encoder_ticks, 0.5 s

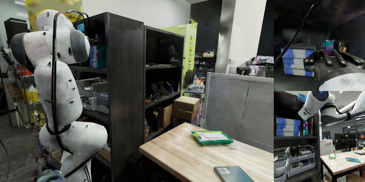R joints 18 -20 22 -110 -94 126 -85, 548 264 692, 96 -27 11, -27 -96 2, 25. Camera -369 -431 580, 89 40 -23, 41 -91 0
2250,1821,2293,793,975,3477,1080,25

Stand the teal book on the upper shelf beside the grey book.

2246,1788,2294,746,962,3476,1125,0
